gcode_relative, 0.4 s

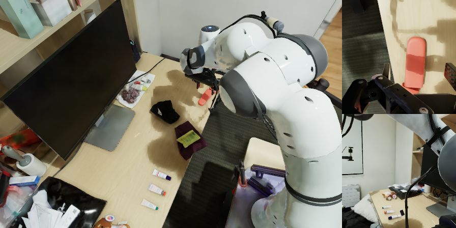R 410 -456 99, -8 1 -100, 98 -17 -8, 79. Camera 279 276 921, 23 -52 -82, -91 -40 0

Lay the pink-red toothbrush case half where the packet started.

G91 G1 X1.2 Y-15.4 Z-7.5 A-0.1 B0.0 C0.0 S77.9
